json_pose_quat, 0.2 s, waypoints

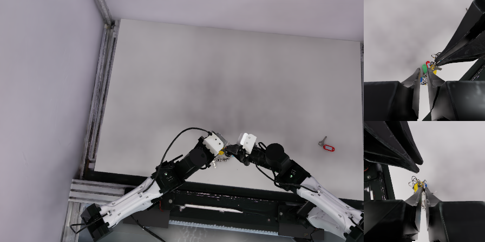R 207 26 208, 30 90 -32, 94 -33 -3, 1. L 209 77 231, 66 -62 -42, -67 -74 5, 9. Camera 11 173 1369, 23 3 -97, 11 -99 0
{"right": {"position": [0.207, 0.026, 0.208], "rotation": [0.347, -0.666, -0.465, -0.469], "gripper": 0.001}, "left": {"position": [0.209, 0.077, 0.231], "rotation": [0.210, 0.792, -0.290, 0.495], "gripper": 0.009}}

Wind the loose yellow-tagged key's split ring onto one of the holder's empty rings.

{"right": {"position": [0.209, 0.030, 0.213], "rotation": [0.315, -0.687, -0.491, -0.433], "gripper": 0.000}, "left": {"position": [0.206, 0.074, 0.220], "rotation": [0.270, 0.787, -0.275, 0.483], "gripper": 0.010}}
